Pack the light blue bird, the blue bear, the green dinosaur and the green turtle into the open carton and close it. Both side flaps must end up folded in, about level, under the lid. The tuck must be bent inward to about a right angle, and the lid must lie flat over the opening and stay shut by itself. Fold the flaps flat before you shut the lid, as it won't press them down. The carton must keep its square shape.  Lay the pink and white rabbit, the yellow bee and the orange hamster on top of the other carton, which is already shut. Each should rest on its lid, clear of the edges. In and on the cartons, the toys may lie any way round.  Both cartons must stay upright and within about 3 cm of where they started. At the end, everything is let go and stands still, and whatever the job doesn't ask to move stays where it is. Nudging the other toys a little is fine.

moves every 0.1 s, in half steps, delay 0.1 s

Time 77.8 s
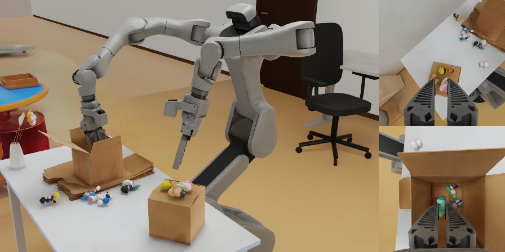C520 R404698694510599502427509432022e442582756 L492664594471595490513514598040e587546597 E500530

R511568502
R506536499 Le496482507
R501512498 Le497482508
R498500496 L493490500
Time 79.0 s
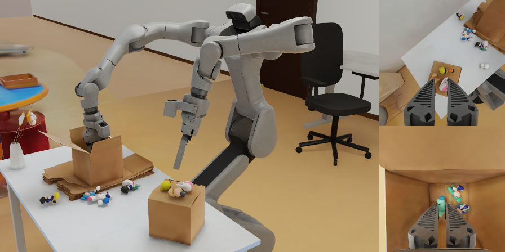C520 R405709694510599503427509432022e443588755 L492664593472595490510513599040e586543598 E500530

R500500500500500500514
R500500500500500500513
R500500500500500500508
hold
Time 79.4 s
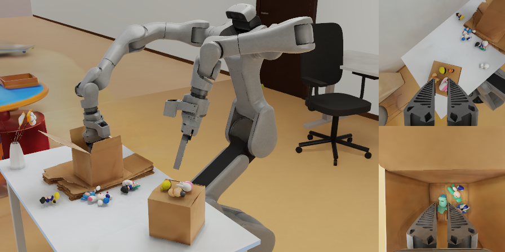C520 R405709694510599503427509432033e443588755 L492664593472595490510513599040e586543598 E500530

hold
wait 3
R496464500
R492426497
R483384496
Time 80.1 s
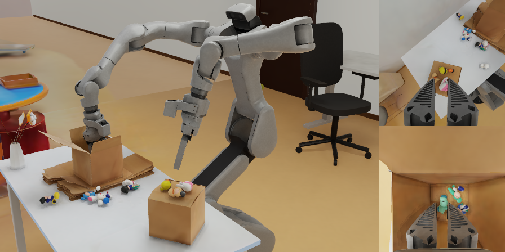C520 R406705694511599503428510432033e443586755 L492664593472595490510513599040e586543598 E500530

R482362498500504504500
R487352494499506509500
R493352493499506513500
R507372457497506515500
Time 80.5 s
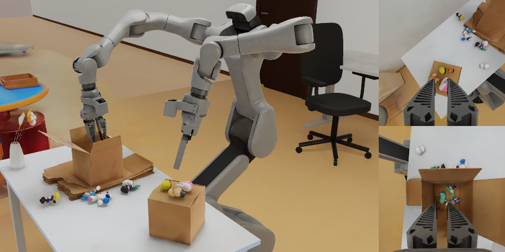C520 R404680693507600503427507432033e442572758 L492664593472595490510513599040e586543598 E500530

R522394422497508515500
R536430390500506514500
R541458379500506514500
R542488372500506514500
